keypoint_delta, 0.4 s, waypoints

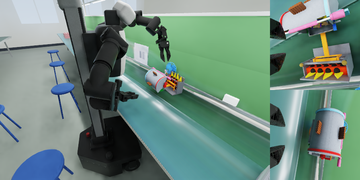R 7 549 846, 72 29 63, 67 -7 -74, 40. L 279 343 1091, 19 92 -35, 97 -12 23, 28. Camera 647, 0 51 86, 100 0 0

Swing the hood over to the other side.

R500500499497500504503499496 L513499512500499493491498491
